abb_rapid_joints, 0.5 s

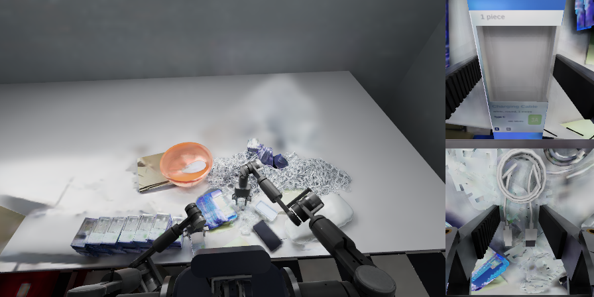R joints -32 96 53 -34 27 88 35, 592 -123 22, 0 0 -100, -17 -99 0, 47. L joints -109 -96 146 -96 -13 112 -71, 410 144 7, 0 1 -100, 19 -98 -1, 74. Camera -88 20 1280, 67 -3 -74, -6 -100 -1
T_ROB_R: MoveAbsJ [-32.2,96.5,53.3,-33.7,27.2,87.6,35.2], vmax, fine, tool0;
T_ROB_R: g_MoveTo 47.5;
T_ROB_L: MoveAbsJ [-109.3,-96.4,146.1,-95.8,-12.9,111.5,-70.6], vmax, fine, tool0;
T_ROB_L: g_MoveTo 73.7;

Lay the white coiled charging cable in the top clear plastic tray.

T_ROB_R: g_MoveTo 49.5;
T_ROB_L: MoveAbsJ [-110.5,-95.8,145.8,-94.6,-14.4,110.1,-70.3], vmax, fine, tool0;
T_ROB_L: g_MoveTo 74.8;
